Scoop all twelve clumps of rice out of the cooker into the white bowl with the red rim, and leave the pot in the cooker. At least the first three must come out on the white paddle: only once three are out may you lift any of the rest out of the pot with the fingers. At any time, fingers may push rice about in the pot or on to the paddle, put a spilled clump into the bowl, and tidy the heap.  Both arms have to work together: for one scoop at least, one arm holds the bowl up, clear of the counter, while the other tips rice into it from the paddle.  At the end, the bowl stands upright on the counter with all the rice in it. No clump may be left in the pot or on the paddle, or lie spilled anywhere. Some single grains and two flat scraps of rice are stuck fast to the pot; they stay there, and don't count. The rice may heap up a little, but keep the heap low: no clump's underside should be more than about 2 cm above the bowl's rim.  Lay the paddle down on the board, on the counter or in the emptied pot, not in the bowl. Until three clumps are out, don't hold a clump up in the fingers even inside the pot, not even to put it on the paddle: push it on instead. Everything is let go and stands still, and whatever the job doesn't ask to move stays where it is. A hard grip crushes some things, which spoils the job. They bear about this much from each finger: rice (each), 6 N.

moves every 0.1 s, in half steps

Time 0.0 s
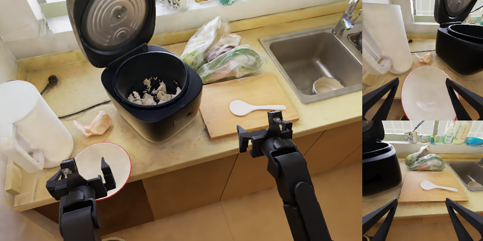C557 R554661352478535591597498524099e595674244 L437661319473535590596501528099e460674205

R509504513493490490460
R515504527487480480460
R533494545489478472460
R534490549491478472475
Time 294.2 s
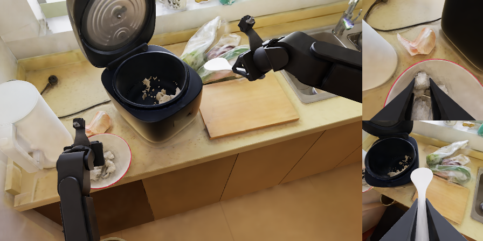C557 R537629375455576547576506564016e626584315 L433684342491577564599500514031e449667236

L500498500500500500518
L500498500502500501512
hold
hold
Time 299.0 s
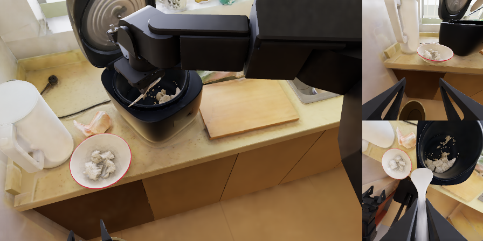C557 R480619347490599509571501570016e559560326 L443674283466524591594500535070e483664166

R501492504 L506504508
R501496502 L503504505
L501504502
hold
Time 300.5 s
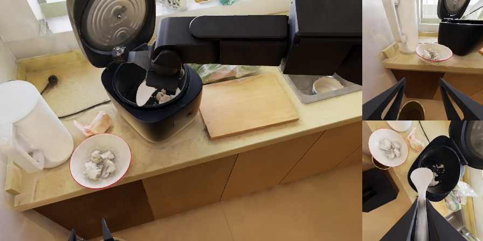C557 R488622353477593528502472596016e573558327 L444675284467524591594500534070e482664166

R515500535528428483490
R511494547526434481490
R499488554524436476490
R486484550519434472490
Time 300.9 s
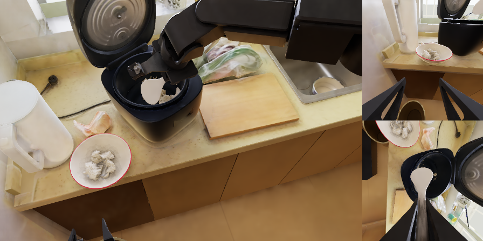C557 R491622361475592530448461576016e571554325 L444675284467524591594500534070e482664166

R464482546515430471490e414498494
R459482547510430472490e405508491
R446484543498434479490
R444504529493432473490
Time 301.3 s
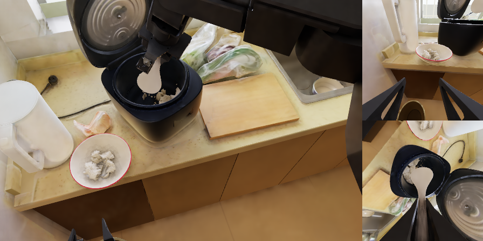C557 R485619371477595520410471534016e554552322 L444675284467524591594500534070e482664166

R443508523495424467490
R456494535502422463490
R479532523504460478490
R494574507506498493490e498556522
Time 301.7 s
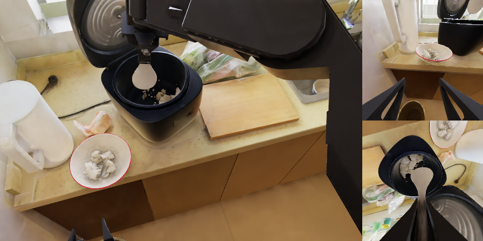C557 R479618377488598518401489495016e533552314 L444675284467524591594500534070e482664166

R498614472492500498490e527572543
R488632457484496504490
R487610465491496502490
R489588474496496501490
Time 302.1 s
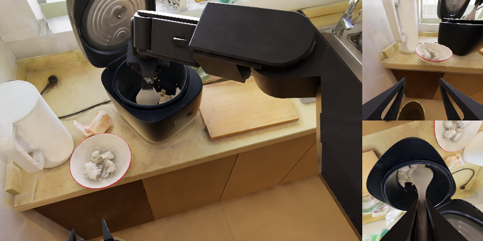C557 R478636374488598515401488495016e536562319 L444675284467524591594500534070e482664166

R494574484490496499490
R496570486486496498490
R497546497492500498490e490546505
R488528490e493530502
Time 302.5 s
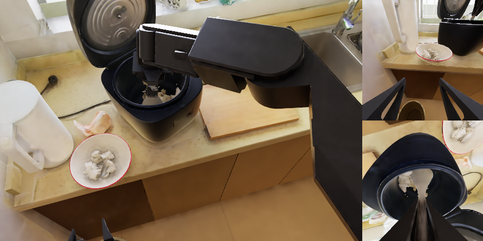C557 R480645375489599511401490495016e536569321 L444675284467524591594500534070e482664166

R476518476494498505490
R482514482
R483514480
R484514483
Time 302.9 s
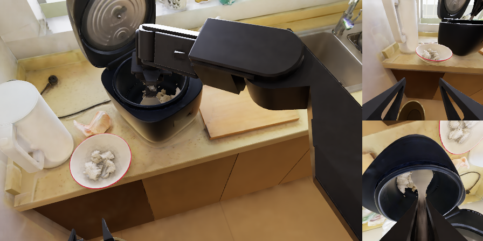C557 R479646374488599511401489496016e536570321 L444675284467524591594500534070e482664166

R486516483
R489514486
R495506494
R497502497
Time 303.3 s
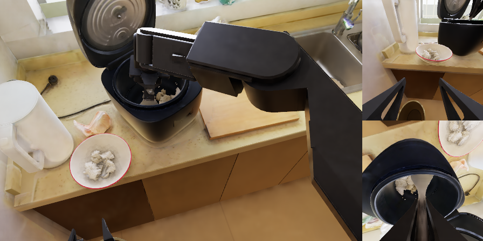C557 R478647373488599510401489495016e535571321 L444675284467524591594500534070e482664166

R497502497
R497502495
R497502495
R497502497
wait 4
R499506498
R499512498
R499518498
R499514498
R499512498
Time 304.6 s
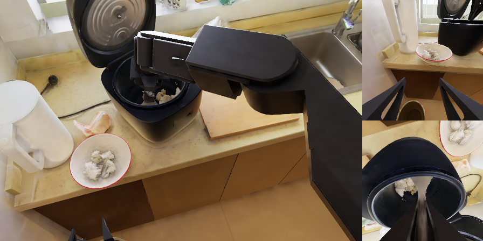C557 R478649373488599510401489495016e535573321 L444675284467524591594500534070e482664166

R499514498
R499516498
R501518496502500501490
R499518496506500502490e516518511
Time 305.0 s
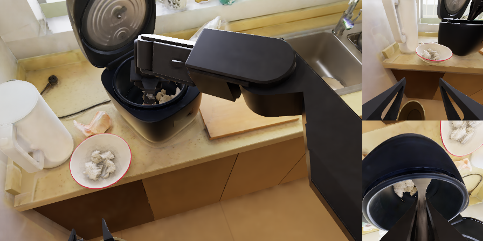C557 R477651373488598513401488495016e535574321 L444675284467524591594500534070e482664166

R502516492e519516512
R508518494501500502490
R514522496504502501490
R514520496
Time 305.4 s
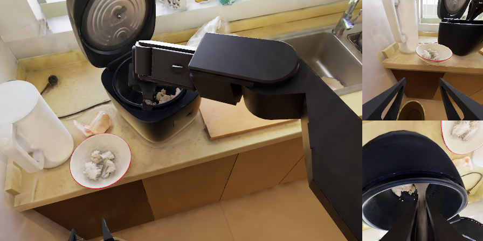C557 R476653373487597518401488494016e536576322 L444675284467524591594500534070e482664166

R518520497500500500490
R519524499502502501490
R519522499
R519518499
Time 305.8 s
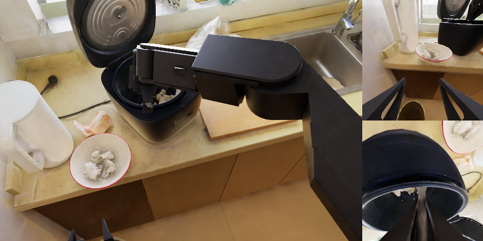C557 R476654373486597521401487494016e538577323 L444675284467524591594500534070e482664166

R519516499
R519516499
R517516499
R511514499
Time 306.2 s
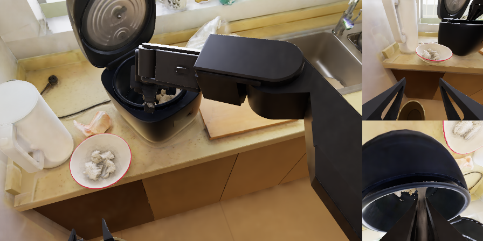C557 R477654373486597521401486494016e539577323 L444675284467524591594500534070e482664166

R511512499
R511512499
R510516507502500499490
R511520518506498500490
R504520528504488499490
R500516535501482496490
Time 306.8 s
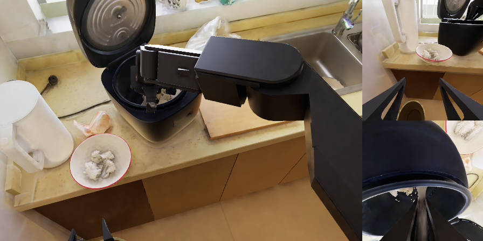C557 R476656375482596520402484486016e539579323 L444675284467524591594500534070e482664166

R499510539507484496490
R493506538515486498490
R497496539513490499490
R497496539513490499490
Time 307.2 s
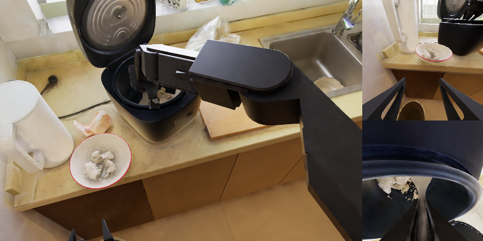C557 R473657380479595522405485474016e536581322 L444675284467524591594500534070e482664166

R500496529511496499490
R507494519507502498490
R508482507507502498490
R511470497505502497490
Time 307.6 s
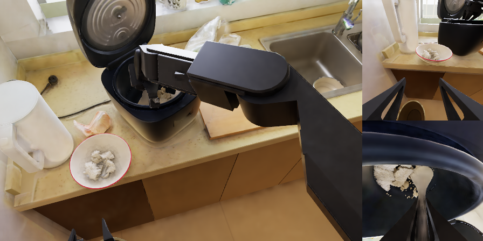C557 R473657380479595524405486473016e536580322 L444675284467524591594500534070e482664166

R518430497506498495490
R529392506506500493490
R536352521511508497490
R539328532512516501490e552398500
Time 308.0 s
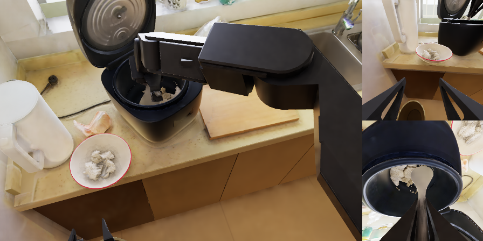C557 R478643377485596523403490476016e541569323 L444675284467524591594500534070e482664166

R535326510510522503490e548398493
R526330491510528503490
R521380477511546520490
R525430478514568537490
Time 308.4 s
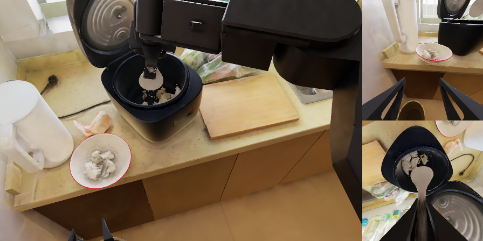C557 R484618375487593536402483507016e550560323 L444675284467524591594500534070e482664166

R539486467499570546490
R533516459490568549490
R520504458489572553490
R540480476492592550490e605556510
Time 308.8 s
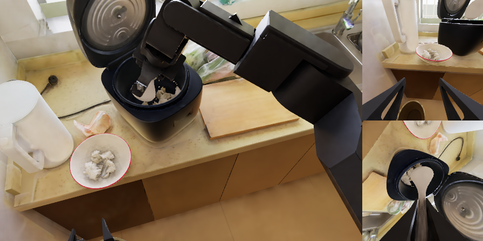C557 R482622364472588537421457543016e565583330 L444675284467524591594500534070e482664166

R562482479480608548490e617534507
R582510476472606531490e604536501
R542526462475574522490
R496508451474562524490
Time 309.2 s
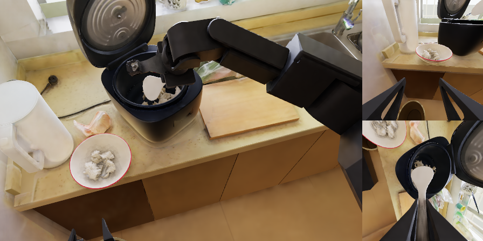C557 R493624360478590537483459590016e580590330 L444675284467524591594500534070e482664166

R476484453472564523490e489490501
R470476458469568520490e476440503
R470466473475570507490
R461454476472570504490
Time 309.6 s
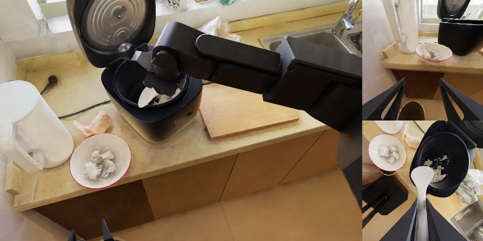C557 R489625352480595523533484593016e576588331 L444675284467524591594500534070e482664166

R454454480471572498490e413384491
R452452494473576492490e400380479
R473454515492546493490
R490466526507514498490
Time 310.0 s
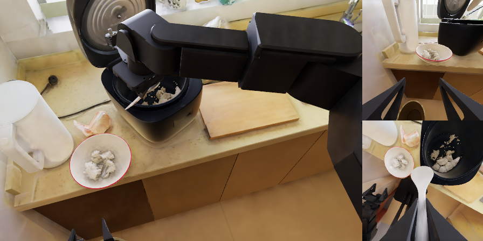C557 R479620345489599507569502572016e560571329 L444675284467524591594500534070e482664166

R509482526506506500490
R510484524504506499490
R510484522505506497490
R510484522504506499490
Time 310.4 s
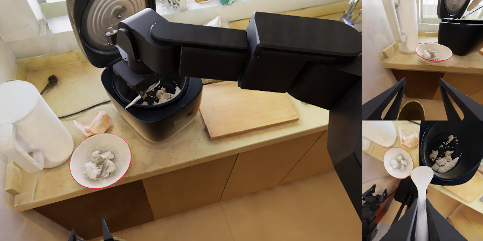C557 R479620346490599507570502571016e560571328 L444675284467524591594500534070e482664166

R508486517
R507484512
R504488509
R501494504
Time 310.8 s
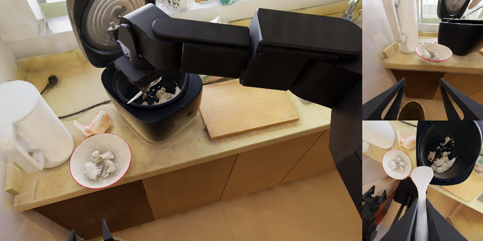C557 R480618347490599509571501570016e560570328 L444675284467524591594500534070e482664166

hold
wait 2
R505516535490518499490
R507534571479536500490
R500564573470546502490
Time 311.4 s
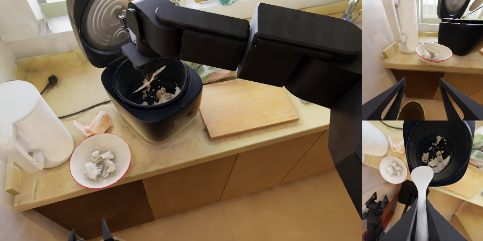C557 R483620358491599505582505557016e559571328 L444675284467524591594500534070e482664166

R485594544466544503490e443540494
R474616511466538501490e436550492
R481616509476538495490
R485596496483522501490
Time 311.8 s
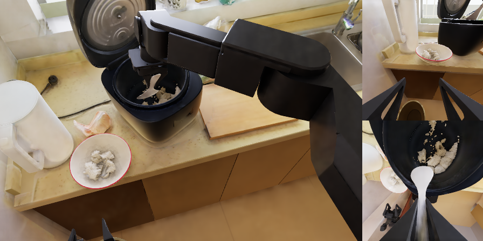C557 R481638364489599491594514532016e550578327 L444675284467524591594500534070e482664166

R490576485487506502490
R495550496481498509490e487518496
R498544508473496513490e477514493
R511532520489502501490
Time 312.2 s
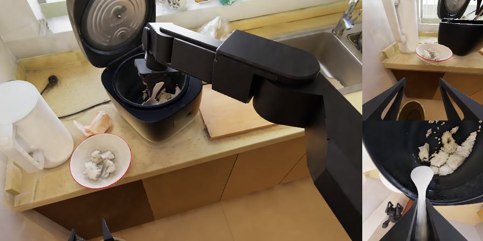C557 R482646366483596480593523530016e548583327 L444675284467524591594500534070e482664166

R496518501494504500490
R485518481
R481518478496496501490
R483518479496496501490
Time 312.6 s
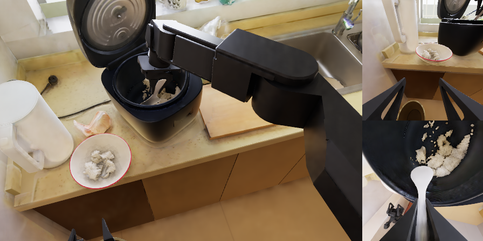C557 R483646368483596480593523528016e547583327 L444675284467524591594500534070e482664166

R486518477494496500490
R487514482
R493508490
hold
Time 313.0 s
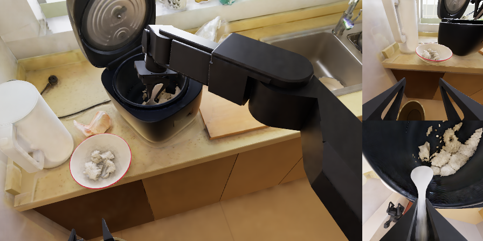C557 R480648365483596477593524529016e546584326 L444675284467524591594500534070e482664166

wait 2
R504508501
R503512503
R505516504499500502490
R503516503
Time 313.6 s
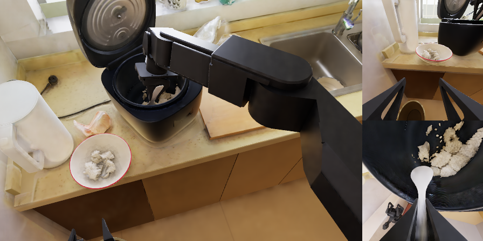C557 R481650365482596477592524530016e546585326 L444675284467524591594500534070e482664166

R503514503
R501512504498500501490e487490496
R502512507e481490494
R506508514504500493490
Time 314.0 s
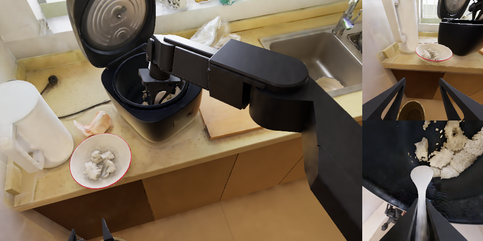C557 R482655364482595474592526528016e544586326 L444675284467524591594500534070e482664166

R491494508
R493498508
R500504508
R502506509
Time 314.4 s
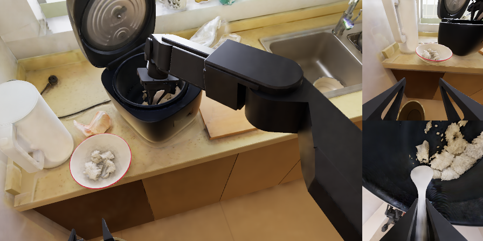C557 R481655366482595474592526529016e542586325 L444675284467524591594500534070e482664166

R498508506504500499490
R494510507509500498490
R493508504513498498490
R489504501517498499490
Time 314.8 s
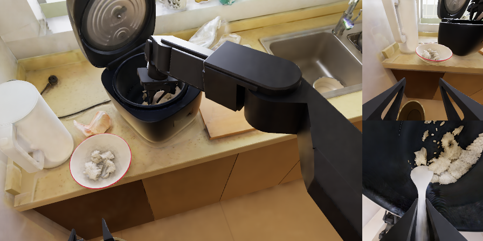C557 R480657368482597482593523529016e542587325 L444675284467524591594500534070e482664166

R491504502515496500490
R498502506510494501490
R510504515512498501490
R513508514513498504490
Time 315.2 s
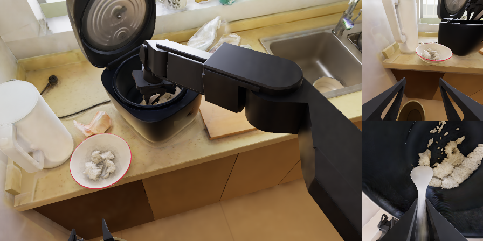C557 R477658368480598490592522533016e543587325 L444675284467524591594500534070e482664166

R511510512513498504490
R509510511512498501490
R503508511511496499490
R501506513509494498490
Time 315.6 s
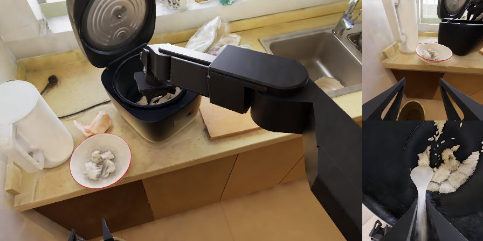C557 R478659370479598497591520536016e545588326 L444675284467524591594500534070e482664166

R501502511507496498490
R502502507
hold
hold
hold
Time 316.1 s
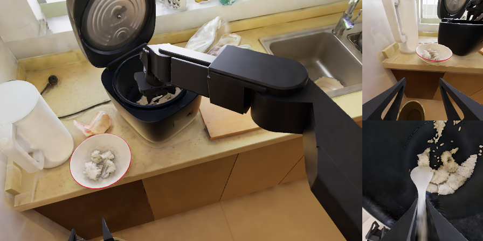C557 R478660371480598499590519538016e545588326 L444675284467524591594500534070e482664166

R498502508
R495508511502496499490
R497512512
R499518510506498502490
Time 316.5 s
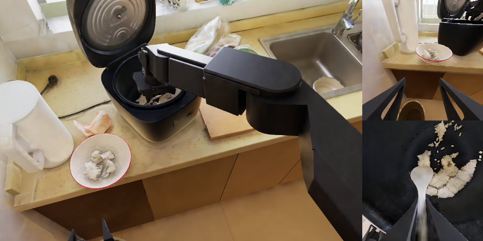C557 R477661373480598501590518541016e543589325 L444675284467524591594500534070e482664166

R503520511509498505490
R507520506507498504490
R510516507505496504490
R514516510503496503490
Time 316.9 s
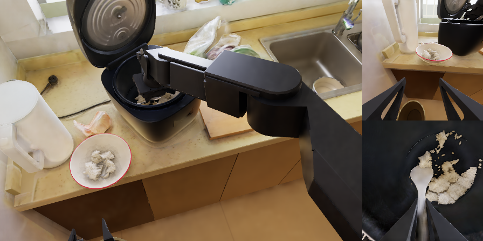C557 R476663375477597506588518544016e544590325 L444675284467524591594500534070e482664166

R516512509
R516510511501498502490
R516510515503496503490
R518508516
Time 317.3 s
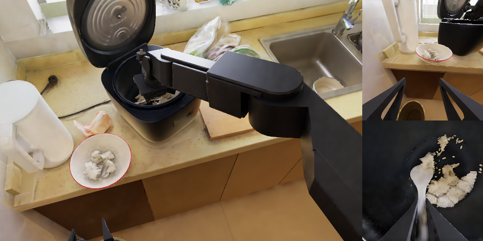C557 R476664375475597507586519548016e544591325 L444675284467524591594500534070e482664166

R516510515507500504490
R518512518510498507490
R521514512507498506490
R516516511507496504490
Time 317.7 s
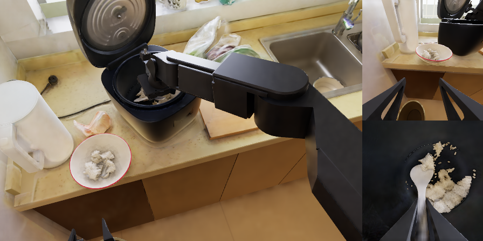C557 R477666379471595514584518550016e548592326 L444675284467524591594500534070e482664166

R509520511509494505490
R509520505505496504490
R513518506508498502490
R514516510512496501490
